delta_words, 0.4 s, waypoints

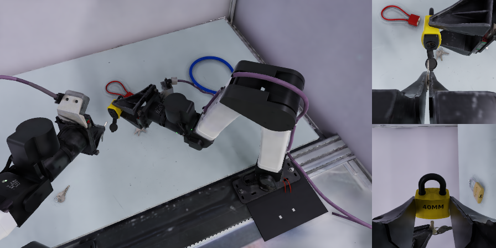R -194 541 383, -87 1 50, 1 100 -1, 43. L -232 523 305, 27 38 89, 96 -2 -28, 2. Camera 700, -1 86 51, 100 1 0

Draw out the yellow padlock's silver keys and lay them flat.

R right 0 tipaway 0 close 43 L down 3 near 3 tipnear 1 cw 1 close 2
